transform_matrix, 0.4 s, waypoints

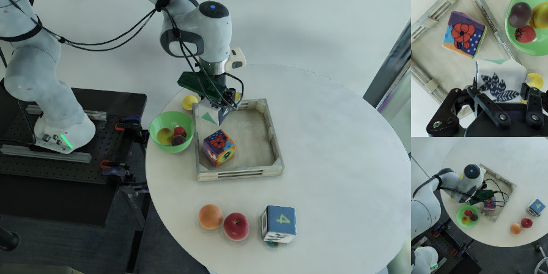R 508 51 145, 2 1 -100, -91 41 -2, 72. Camera 558 -606 872, -7 58 -81, 99 11 0
matrix: -0.414 -0.910 0.021 0.508 -0.910 0.414 0.006 0.051 -0.014 -0.016 -1.000 0.145; gripper: 0.072

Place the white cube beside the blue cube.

matrix: -0.427 -0.904 -0.004 0.507 -0.904 0.427 -0.005 0.049 0.007 0.001 -1.000 0.147; gripper: 0.031
